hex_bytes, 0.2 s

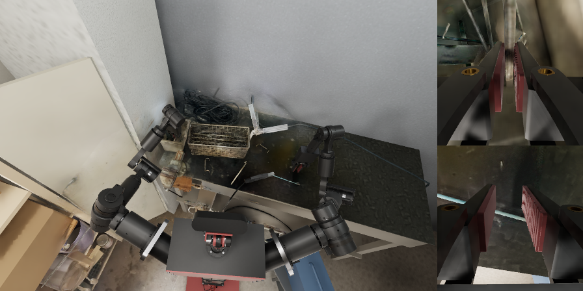R 480 1222 592, -3 100 -2, 100 2 -9, 25. L -236 1215 802, -5 98 21, 88 14 -45, 8. Camera 1314, 2 85 52, 100 -2 0

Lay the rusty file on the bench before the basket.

800800800800800800B588858A050377481581BFFF
